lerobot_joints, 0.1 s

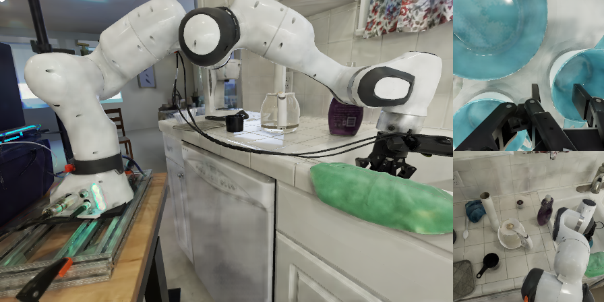R joints -12 64 1 -55 0 111 -85, 733 -142 80, -13 5 -99, -96 25 14, 36. Camera 271 -621 375, 12 95 -28, 99 -14 -4
{"j1.pos": -11.9, "j2.pos": 63.6, "j3.pos": 1.1, "j4.pos": -54.8, "j5.pos": 0.1, "j6.pos": 110.9, "j7.pos": -85.4, "grip.pos": 44}

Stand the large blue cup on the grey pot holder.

{"j1.pos": -11.8, "j2.pos": 66.0, "j3.pos": 0.9, "j4.pos": -54.1, "j5.pos": 0.0, "j6.pos": 112.5, "j7.pos": -84.8, "grip.pos": 39}
